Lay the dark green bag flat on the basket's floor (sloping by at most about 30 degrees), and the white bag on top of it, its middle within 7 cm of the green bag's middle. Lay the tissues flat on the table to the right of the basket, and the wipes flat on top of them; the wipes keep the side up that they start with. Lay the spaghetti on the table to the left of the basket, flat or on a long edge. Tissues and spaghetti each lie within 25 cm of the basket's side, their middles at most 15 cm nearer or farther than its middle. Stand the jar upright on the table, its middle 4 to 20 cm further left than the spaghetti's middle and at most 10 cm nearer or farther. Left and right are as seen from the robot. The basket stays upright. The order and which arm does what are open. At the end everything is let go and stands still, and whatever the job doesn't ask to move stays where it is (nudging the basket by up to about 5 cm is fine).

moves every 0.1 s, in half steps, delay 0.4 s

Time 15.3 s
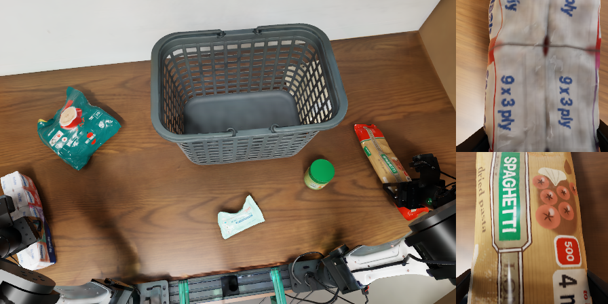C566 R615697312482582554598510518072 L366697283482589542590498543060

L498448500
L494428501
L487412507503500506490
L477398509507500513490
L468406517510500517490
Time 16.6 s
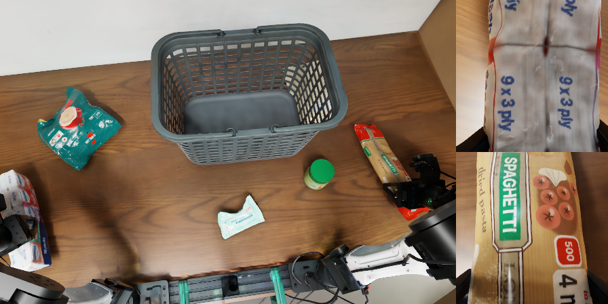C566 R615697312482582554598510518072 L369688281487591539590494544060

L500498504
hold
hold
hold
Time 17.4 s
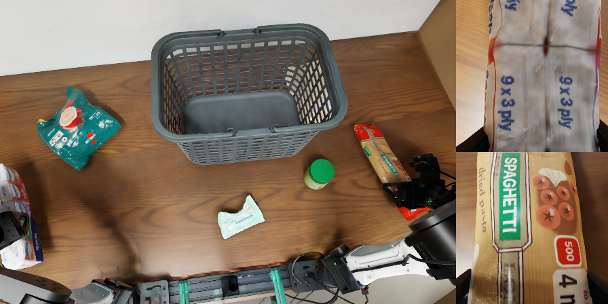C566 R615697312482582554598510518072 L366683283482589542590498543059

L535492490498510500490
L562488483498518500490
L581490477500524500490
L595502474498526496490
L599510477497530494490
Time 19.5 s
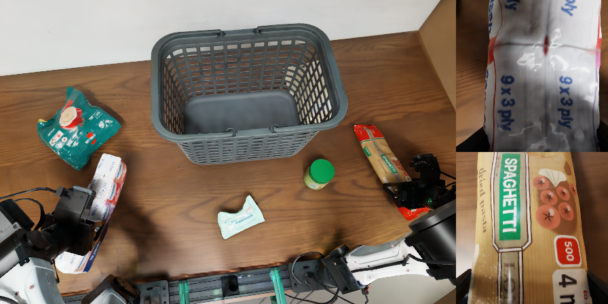C566 R615697312482582554598510518072 L420673284512587547595503468059

R517400496520490480490 L552534488489516495490
R507396489524486481490 L556534486486518496490
R500402480527478479490 L562538485486520496490
R491408473528472479490 L570542484486524498490
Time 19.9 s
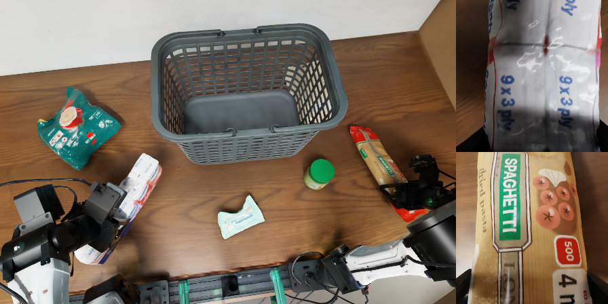C566 R612694310476583551597517518072 L433674286524587543585503447059

R478418463526466481490 L574550484486522500490
R474424463525464479490 L572558486486520500490
R470434462521462476490 L558574486484512502490
R464442462517460476490 L544590487482506502490
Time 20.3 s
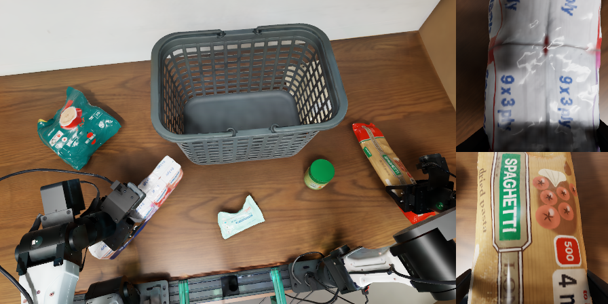C566 R609683306475581554596515523072 L443674287532586539575502434059

R456452461511458477490 L520598482479498504490
R450462458504456478490 L500596478481492506490
R442474461498452478490 L489582475483490506490
R434482462492450479490 L487570474485492506490
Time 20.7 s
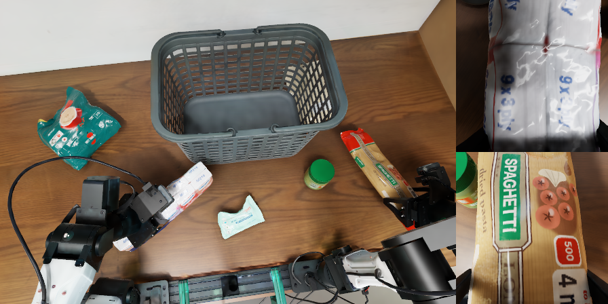C566 R600675298466578553591513538072 L457679289540585535562504421059

R424496473490448483490 L489560477485494506490
R411506482489446489490 L489554477487494507490
R410510494494448495490 L489546477487494507490
R409508502498450502490 L489540475487494507490
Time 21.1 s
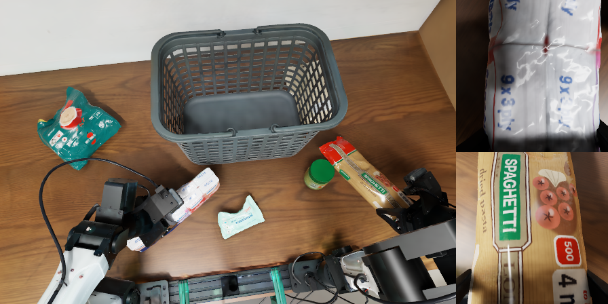C566 R591669292461579547582506557072 L459689289540586532561501421059

R411504508503456508490 L491534477487494505490
R410500512505460513490 L490534479487494505490
R410498516508466515490 L490534479487494505490
R407496518508470517490 L491534477487494505490
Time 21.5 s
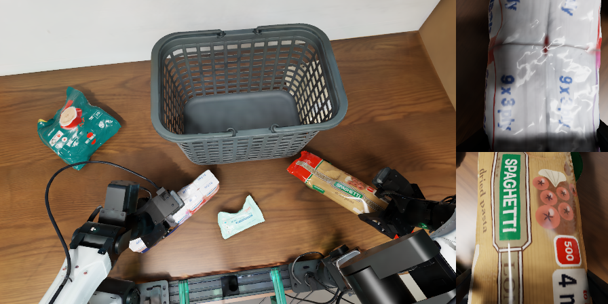C566 R578669292456583533563503578072 L459692289540586532561501421059

R408498514506476517490 L492526481489496505532
R407498508504480517490 L495514489496498504532
R405498502500484514490 L496508496498498502525
R404498495498486514490 L496506496
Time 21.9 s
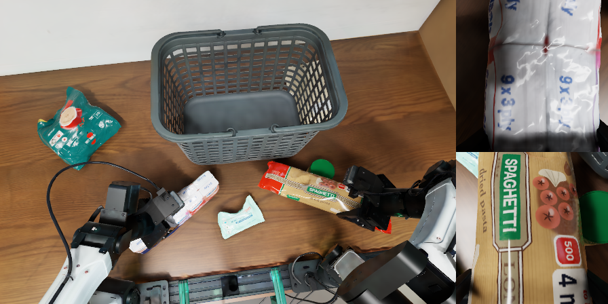C566 R564671294446581522541502591072 L459694288539587530562500422059

R406500492494488513490 L489484489
R407500488491490513490 L482458484
R409500484489490511490 L479428490
R413500482487492509490 L481400510514504500500
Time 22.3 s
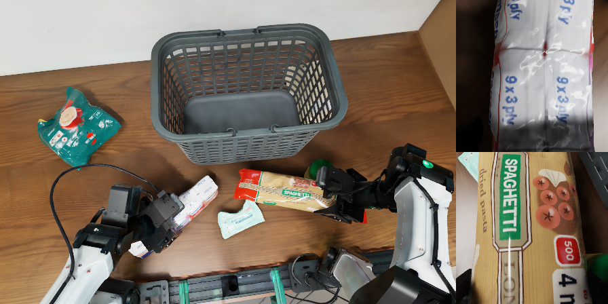C566 R550672296441579516523497597072 L458695287538588529563498423090

R439498483487500509490 L490416517516506498500
R439498483487500507490 L477426509512504497500
R431498486492494503490 L460430494504500498500
R447498488492496503490 L472440501508504499500
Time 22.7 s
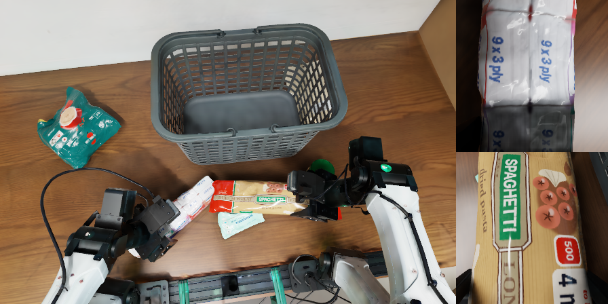C566 R535674295439578508509496600072 L455691280535591523565494424090

R449500488488498501490 L462452516510500497500
R440502493492494499490 L446468514504492496500
R422498493492490501490 L431472525503482490500
R420494495492492501490 L430478536504480486500
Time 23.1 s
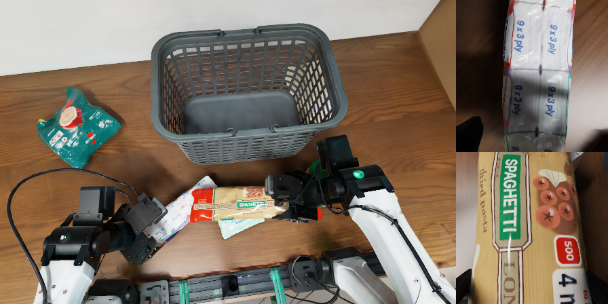C566 R524674293437577502501498600072 L450682278534591523568493427090

R433490503494496501490 L432478547506478479506
R443482510498500502490 L438478553509476473506
R462474518 L441478560513474469500
R475470523506504505490 L442476566515472470500
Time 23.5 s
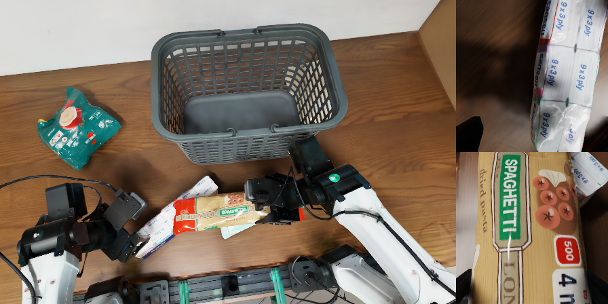C566 R513675291437577494492501600072 L439680280532591525577490437090

R485470525508504505490 L442476566518470468500
R485472525509502505490 L440478568518466468500
R485472525509502505490 L440478568518464466500
R485472525509502505490 L440478568516462464500
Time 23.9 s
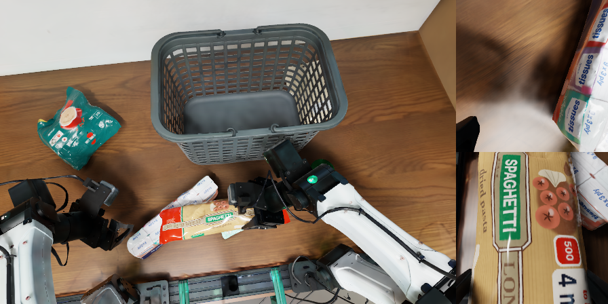C566 R506677288438577488489506599072 L428681285539588528585476454095

R490476521508502505490 L438478566514462461505
R495486511 L436478565514462461505
R498496504 L432478567516460462500
R500498502 L430478565514460461500
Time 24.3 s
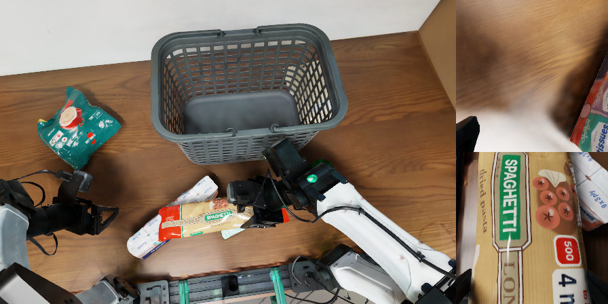C566 R505676290437577490490505599072 L419682293547580538588463469095

L431480563515460459500
L427480562513460457500
L427480560513460457500
L423480562513460457500
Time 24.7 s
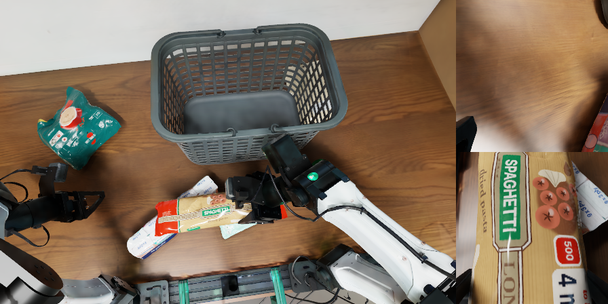C566 R504674291436576492490503599072 L410683301552570549584448486099

L421480558511460455506
L421482556509462453506
L420484553509462453500
L418486553507464453500
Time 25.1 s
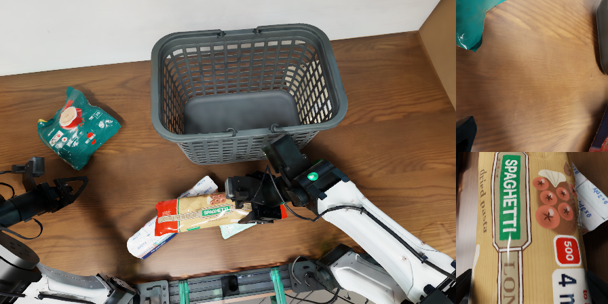C566 R504674291436576492491503600072 L400684309553559561574433501099

L416486551508466449500
L418486547508468451500
L438484535508476463500
L447482528506480466500
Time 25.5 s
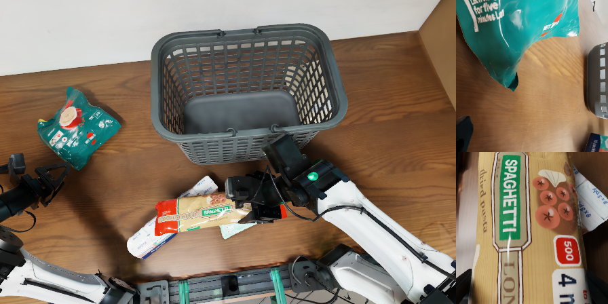C566 R504674291436576492491503600072 L389686317552548571557419513105

L449482527507482471500
L447486524507484473500
L454488517507486473500
L462486514506488479500
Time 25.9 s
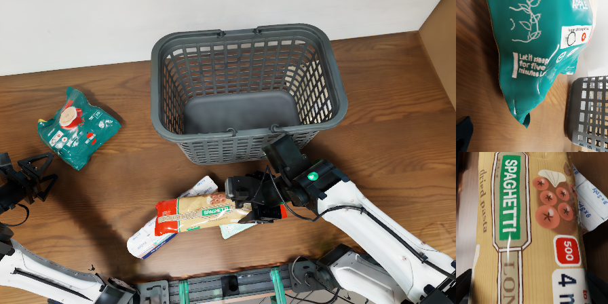C566 R504674291436576492491503600072 L379687324550538578537409521105

L467486510508490483505
L467486510508492485505
L465488510508492487500
L467488510508492487500
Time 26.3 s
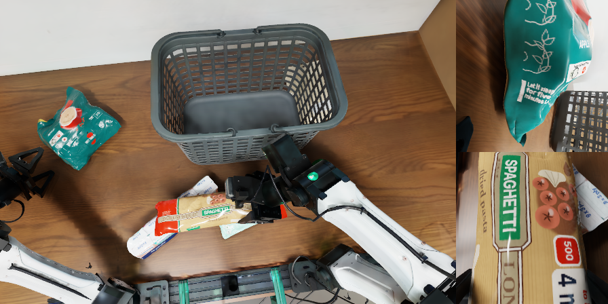C566 R504674291436576492491503600072 L374688327549533581524406524105

L467488508508492487500
L469486507509494489500
L475486505509494493500
L480486502508496497500
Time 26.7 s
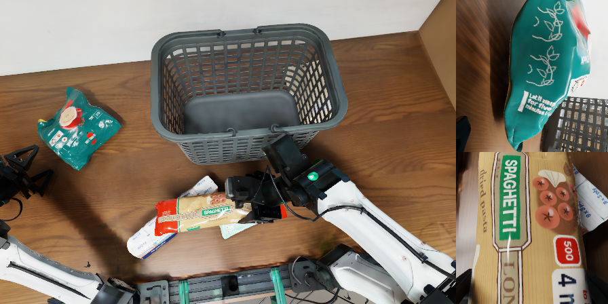C566 R504674291436576492491503600072 L371688329548530582517405525109

L484486500508496497500
L486486498508498497500
L486486498508498497500
L486488498506498499500
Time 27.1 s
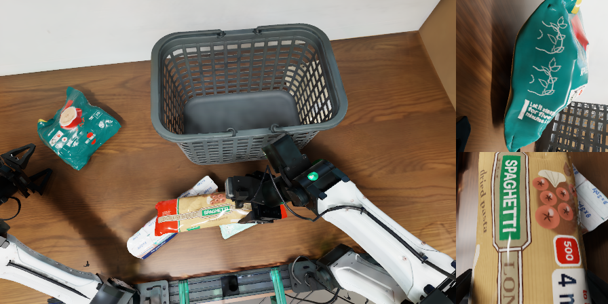C566 R504674291436576492491503600072 L369689330548528583513404525109

L490492501
L496496502
hold
hold
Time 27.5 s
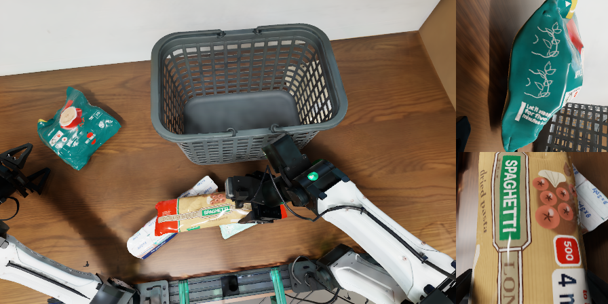C566 R504674291436576492491503600072 L368688330547526584512404524109

hold
hold
hold
L507508513
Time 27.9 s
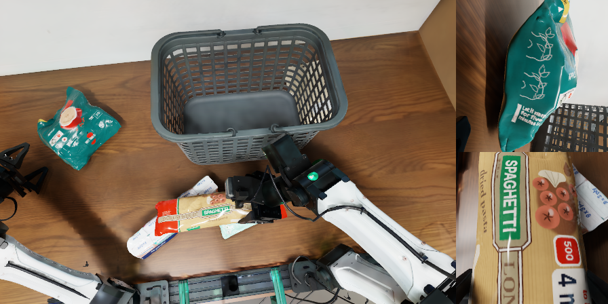C566 R504674291436576492491503600072 L367687330547525585511403522109

L511514525
L526522539
L547528547491500489500
L561524553488500483500
L559518553484498482500
L549510548484496482500
L545508545483496486500
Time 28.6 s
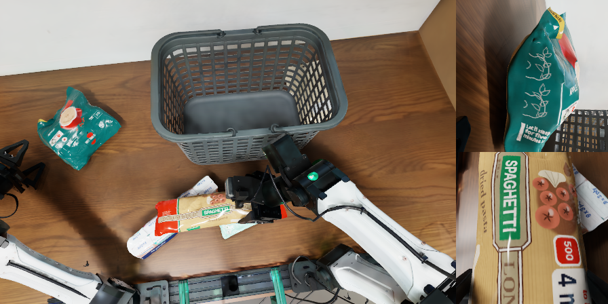C566 R504674291436576492491503600072 L365688335544524586519403517109

L544508541483494488500
L540508539485494490500
L533508532485494490500
L531506528487494492500
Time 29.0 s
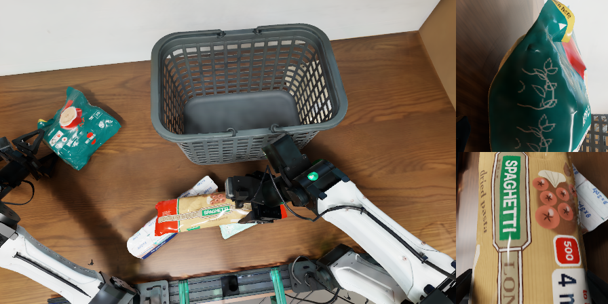C566 R504674291436576492491503600072 L372690344547522586517403516109

L530504519491498495500
L529502511493500493500
L526502505494500495500
L526500505494502495500
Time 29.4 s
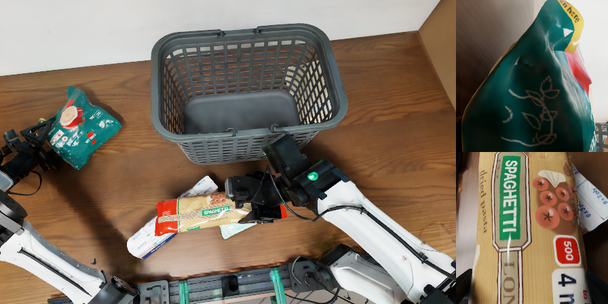C566 R504674291436576492491503600072 L375691350546524586514403519109

L526500503
L524500503
L524500503496502498460
L522500502496502498460
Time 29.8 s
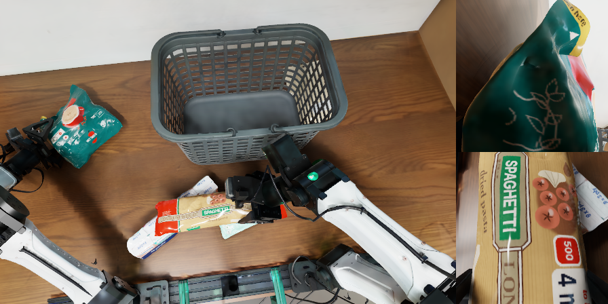C566 R504674291436576492491503600072 L375691352545525586513403521109

L510488503500502500460
L496480502504500500460
L494480499506500503460
L494480499506500503460
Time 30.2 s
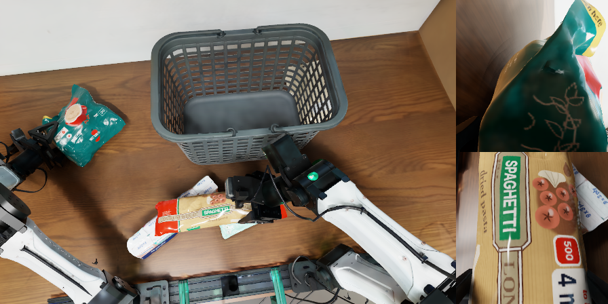C566 R504674291436576492491503600072 L378693352546527585512404524085

L494482499506500503460
L492464497
L491446495
L487428491
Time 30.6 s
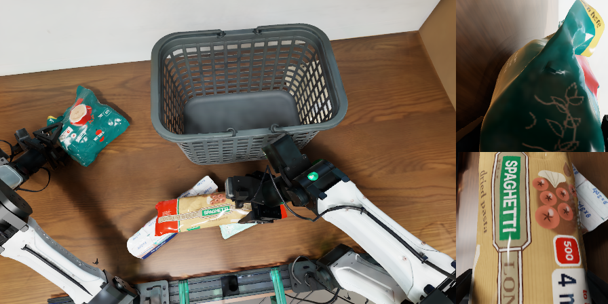C566 R504674291436576492491503600072 L379694352546528584511404525079

L483418488508502505490
L480412484509502507490
L470406483513502509490
L465418492519502514490
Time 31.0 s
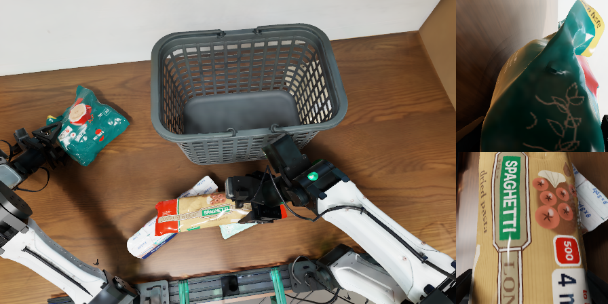C566 R504674291436576492491503600072 L380692351546528584509404527079

L468434502520504516490
L479452506519504512490
L485462506515506508490
L487464505515504508490
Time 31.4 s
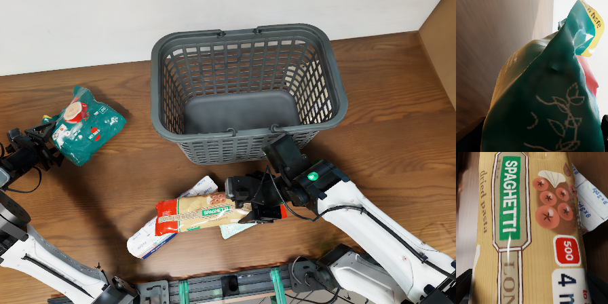C566 R504674291436576492491503600072 L380684348547531583505405532079

L487464505515504506490
L487468505513504506490
L490474503510504503490
L494482501506502503490
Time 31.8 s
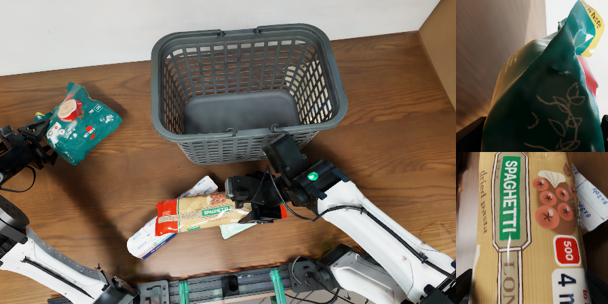C566 R504674291436576492491503600072 L378681348546530584508405530079

L500494500
hold
hold
hold
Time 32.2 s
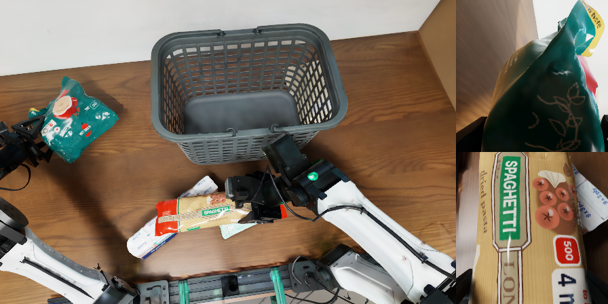C566 R504674291436576492491503600072 L377677348546527585512404524078

L516476504494500495490
L529450507489502491490
L547412511483502486490
L556384520481504488490
L568372526479504488490
L570372526479504488490
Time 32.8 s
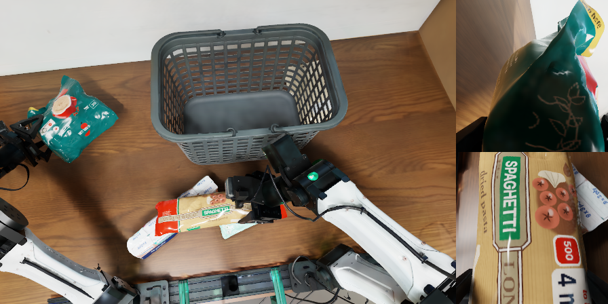C566 R504674291436576492491503600072 L377675348547527584509404525078

L566388519477500487490
L564400517475498487490
L561414513475498487490
L561422513475496489490
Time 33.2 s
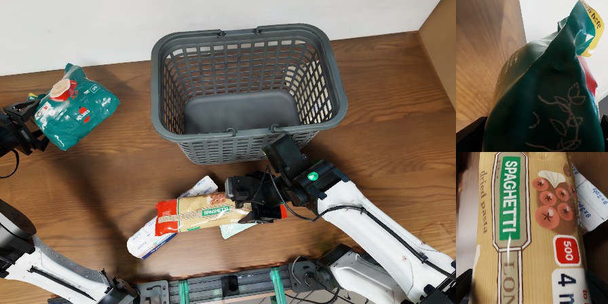C566 R504674291436576492491503600072 L387656349553530579501406535078

L557434512479496494490
L557444510478496496490
L557452508480496498490
L559456509480496500490
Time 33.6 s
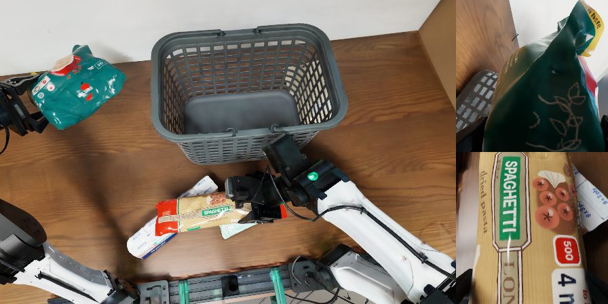C566 R504674291436576492491503600072 L398637350557534575496411544078

L561458509480496502490
L563460509481496504490
L566462507483496504490
L566466505483496504490
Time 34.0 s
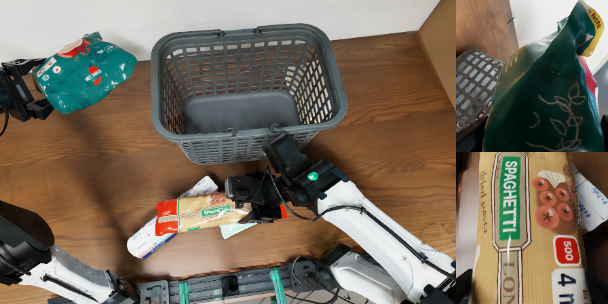C566 R504674291436576492491503600072 L408625351558539571494415552078

L566468503483494506490
L566470503483494506490
L566474501483492506490
L566476501483492506490
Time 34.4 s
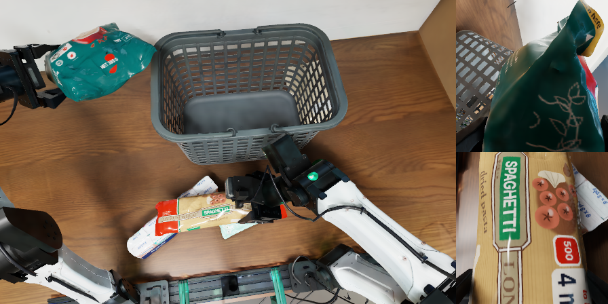C566 R504674291436576492491503600072 L420616351559544567496418557078

L568484500483490508490
L570488500483490508490
L568496502481488508490
L566502501481488510490
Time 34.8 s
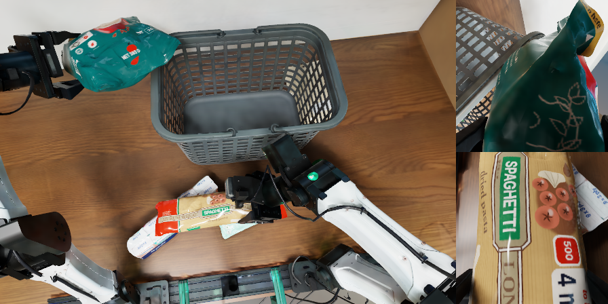C566 R504674291436576492491503600072 L433609350560549563498421562078

L566510503481486512490
L564518505481484512490
L563532509479482512490
L561542509476478513490
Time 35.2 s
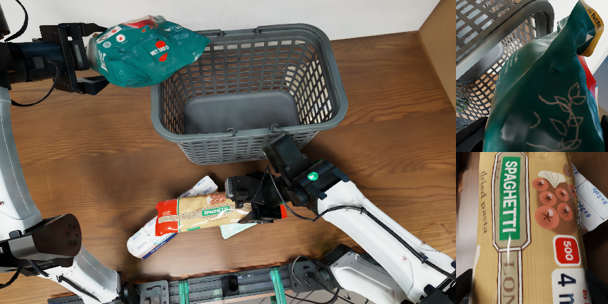C566 R504674291436576492491503600072 L448604348560553559501425566078

L557544508476478515490
L555554512476476517490
L550562520476472519490
L547570527477472522490
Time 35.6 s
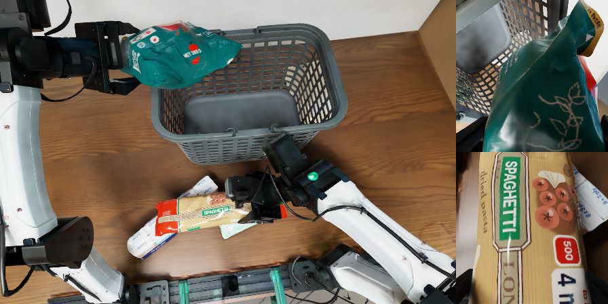C566 R504674291436576492491503600072 L462604346559560555504431572078

L542584539479470524490
L539598551479470526490
L536610560479468528490
L531624564478470532490
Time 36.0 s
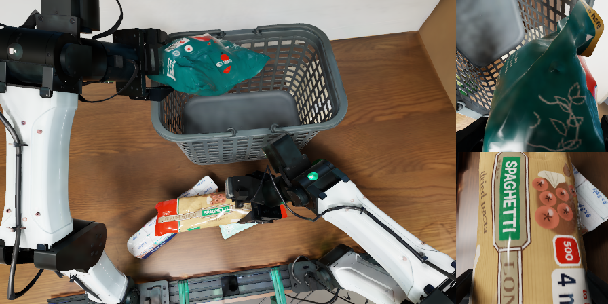C566 R504674291436576492491503600072 L476608343555567550505438578078

L527628565482470534490
L521620563486472535490
L514622558488472537490
L510630555488474539490
